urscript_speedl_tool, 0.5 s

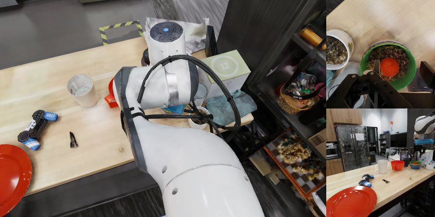R 16 647 371, 2 100 8, -95 -1 32, 63. Camera 773, 1 89 46, 100 -1 0

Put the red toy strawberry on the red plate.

speedl(in_tool([-0.031, 0.002, 0.001, 0.01, -0.02, 0.13]), a=5)
rq_move(72)
